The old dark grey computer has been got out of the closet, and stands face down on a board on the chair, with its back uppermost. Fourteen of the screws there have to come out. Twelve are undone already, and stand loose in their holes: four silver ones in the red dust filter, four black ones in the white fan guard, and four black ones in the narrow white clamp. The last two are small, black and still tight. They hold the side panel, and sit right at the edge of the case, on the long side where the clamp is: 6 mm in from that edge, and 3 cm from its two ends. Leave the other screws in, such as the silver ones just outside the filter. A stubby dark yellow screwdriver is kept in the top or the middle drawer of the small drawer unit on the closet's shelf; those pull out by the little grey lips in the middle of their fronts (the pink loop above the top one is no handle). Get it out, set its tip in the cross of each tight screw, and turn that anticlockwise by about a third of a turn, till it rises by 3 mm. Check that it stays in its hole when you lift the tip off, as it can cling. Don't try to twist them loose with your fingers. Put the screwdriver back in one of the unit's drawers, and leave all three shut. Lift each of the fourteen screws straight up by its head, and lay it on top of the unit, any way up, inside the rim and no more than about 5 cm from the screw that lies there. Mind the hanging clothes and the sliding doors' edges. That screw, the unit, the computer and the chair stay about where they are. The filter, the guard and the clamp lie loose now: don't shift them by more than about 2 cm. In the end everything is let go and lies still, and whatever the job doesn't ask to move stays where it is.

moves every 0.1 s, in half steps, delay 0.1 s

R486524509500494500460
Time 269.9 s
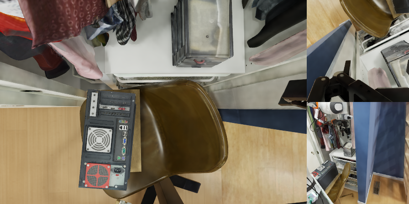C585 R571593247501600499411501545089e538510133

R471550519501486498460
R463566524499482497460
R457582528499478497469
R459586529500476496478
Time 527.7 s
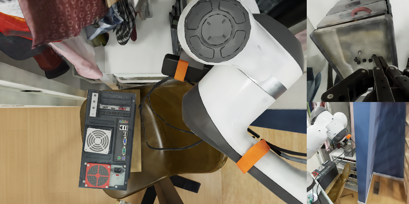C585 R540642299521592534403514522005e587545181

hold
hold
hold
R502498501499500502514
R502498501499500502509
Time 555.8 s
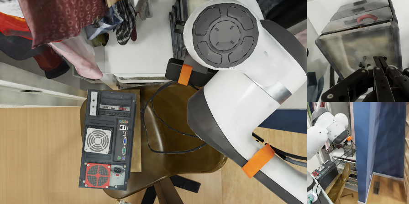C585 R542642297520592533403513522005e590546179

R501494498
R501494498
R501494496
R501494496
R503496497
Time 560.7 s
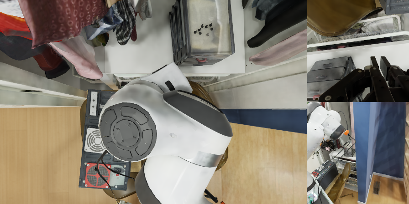C585 R511652261515596523402511518013e585540177

R431556491505492510500
R439544498505494510500
R432550498504492512500
R426554497503492514500
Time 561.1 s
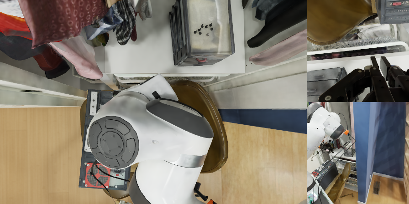C585 R505660257515596523402511517013e582542182

R419566493501492513500
R429554496501492513500
R422556498501492513500
R418560501501492515500
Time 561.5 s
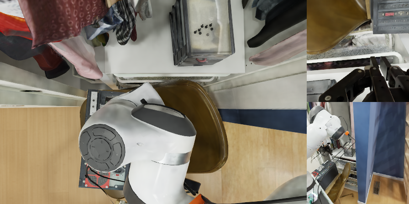C585 R499668253513597522402510515013e580545187

R409570502501492515500
R420556508501494513500
R414560512499494513500
R409564514499492515500
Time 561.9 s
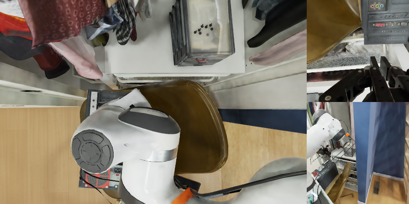C585 R493676250511597521401508514013e577550193

R401574513499492515500
R413562514499492513500
R408566516499492513500
R403568518498492512500
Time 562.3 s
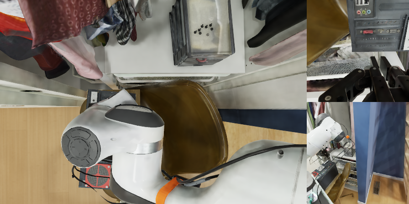C585 R485683250508598520401506513013e573557199

R396576520497492514500
R410566517498494512500
R409566519498494510500
R415562521498496510500
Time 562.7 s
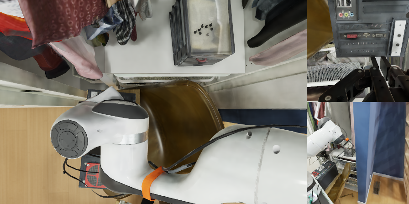C585 R476689252506598519401504511013e568563204

R417558522501496509500
R422556519500496506500
R432552515500494506500
R448552512500494504500
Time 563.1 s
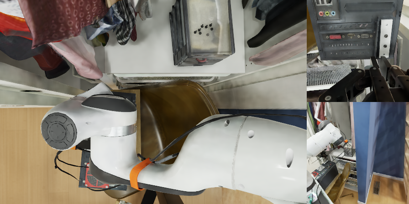C585 R469693255504598518401502512013e564569208

R462552511500494504500
R471552508500494504500
R474552507500494504500
R471552502500494504500
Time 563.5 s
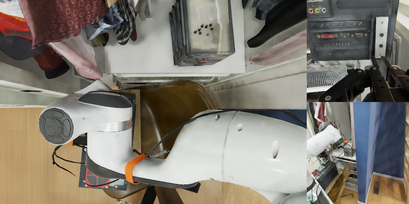C585 R468696257504598519401502512013e562572209

R468552499499494504500
R465550497499494504500
R465544497500494504500
R465538495500492504500e489544513
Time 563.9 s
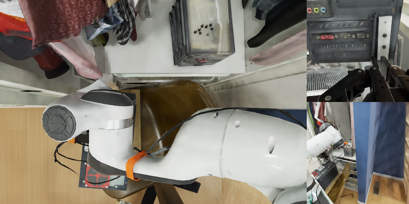C585 R468699257504598518401502512013e562574210

R467534496500492504500
R468532494500494504500
R471532493500494504500
R472528494499494504500
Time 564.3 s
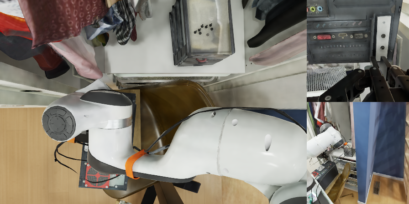C585 R467700257503598519401501511013e561576210

R479522494
R487512499
R497504503
R503496503
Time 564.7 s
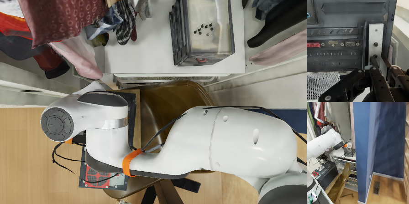C585 R464704256502598518400500510013e560580211

R506494502
R506494500
R504494500
R504494500
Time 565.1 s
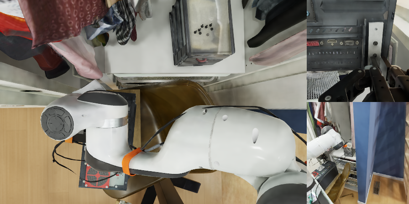C585 R464704257502598518400500509013e560580211

R504494500
R504494500
R505494498
R505496498
R506496496
R504498495
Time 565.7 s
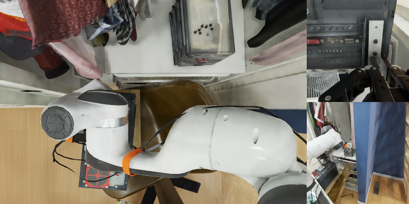C585 R464703257502598519400500509013e560579211

R503500493
R503500493
R502500494
R501500496
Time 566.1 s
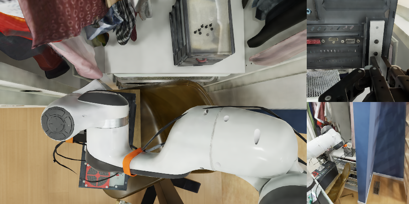C585 R464703257502598519400500509013e560579211

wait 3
R498502495
R497504490
R497506492
R498506495
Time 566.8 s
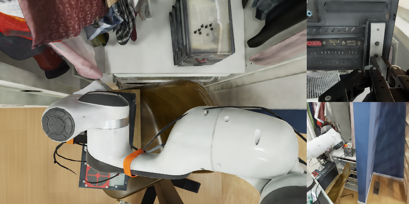C585 R464703256502598518400500508013e560579211

R496506499
R496508500
R496508500
R496508500
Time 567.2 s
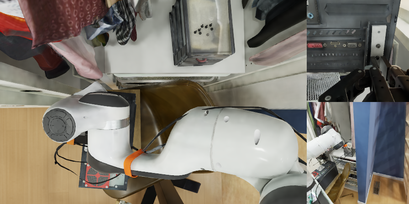C585 R465704255502598518400500508013e560579211

R495510502
R495510502
R495508502
R492508503
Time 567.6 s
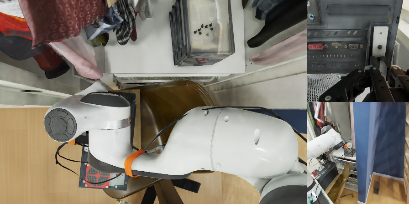C585 R465705255502598518400500508013e560579211

R492506503
R492506503
R492506503
R492506503
R492506503
R493506506
R495504507
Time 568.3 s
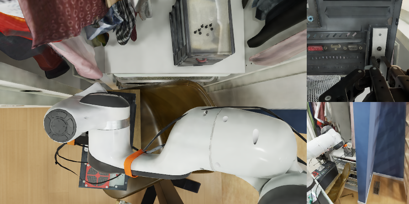C585 R465705255502598518400500509013e560579211

R497504507
R498502506
R497504503
R497504501
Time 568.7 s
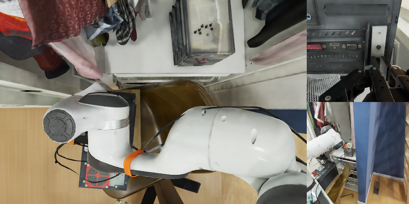C585 R465705256502598519400500509013e560579211

R498502499
hold
hold
hold
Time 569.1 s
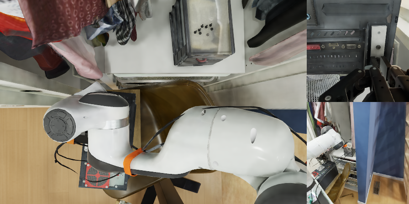C585 R464705256502598519400500509013e560580211

R498500499500500500487
R498500499500500500487
R500500500500500500491
hold
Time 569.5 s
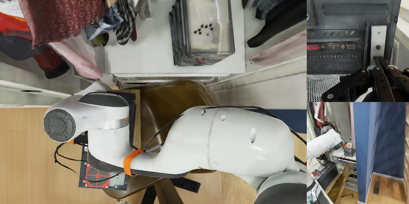C585 R464706256502598519400500509005e560580211

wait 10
R501498498
R503496499
R503494497
R503492497
R503490497
R506486496
R506484496
R506482496
R507480494
R507478492
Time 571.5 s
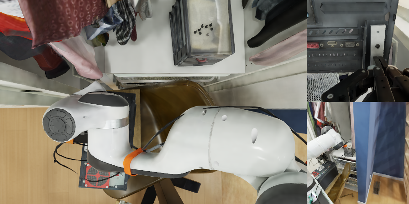C585 R464704257501598519400499509005e560580211

R508468490
R511460489
R547442477
R585426464500502494496
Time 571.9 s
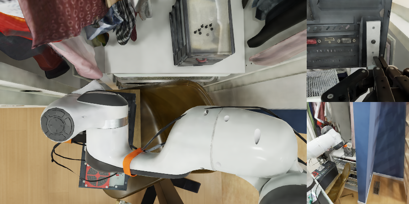C585 R463701257500598520400498510005e563578210

R620408460501502492496
R642392460502502488496
R616414465501500487496
R612410470501500485496
